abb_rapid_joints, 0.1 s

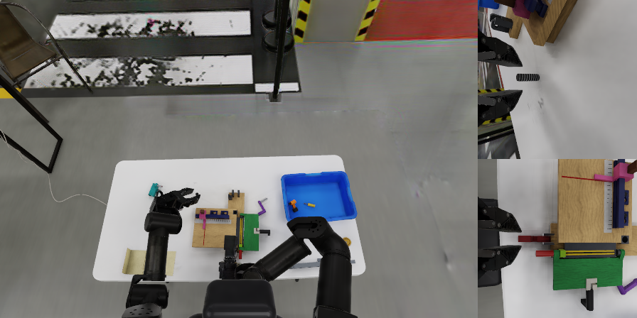R joints -81 -16 123 -128 -137 -38 -79, 254 27 80, 26 -1 -97, -2 -100 1, 22. L joints -25 13 -2 -81 158 -38 54, 587 216 52, 53 -46 -71, 65 76 1, 39. Camera 55 -30 1339, 49 2 -87, 1 -100 -2
T_ROB_R: MoveAbsJ [-81.3,-16.3,122.8,-127.9,-136.9,-37.5,-78.6], vmax, fine, tool0;
T_ROB_R: g_MoveTo 21.8;
T_ROB_L: MoveAbsJ [-25.0,12.8,-2.2,-80.5,158.4,-37.7,53.7], vmax, fine, tool0;
T_ROB_L: g_MoveTo 38.5;

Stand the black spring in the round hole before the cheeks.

T_ROB_R: g_MoveTo 22.2;
T_ROB_L: MoveAbsJ [-25.9,13.5,-4.0,-78.5,160.9,-37.1,51.7], vmax, fine, tool0;
T_ROB_L: g_MoveTo 39.6;
